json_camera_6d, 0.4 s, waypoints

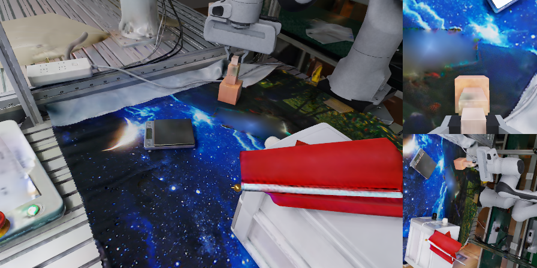R 101 -223 730, -6 74 67, -92 -30 25, 19. Camera 453, 6 -74 -66
{"arm": {"position": [0.101, -0.223, 0.730], "rotation": [-0.386, 0.598, -0.703, -0.921, -0.300, 0.250], "gripper": 0.019}}

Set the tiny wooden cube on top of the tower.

{"arm": {"position": [0.101, -0.223, 0.730], "rotation": [-0.387, 0.598, -0.702, -0.920, -0.302, 0.250], "gripper": 0.051}}
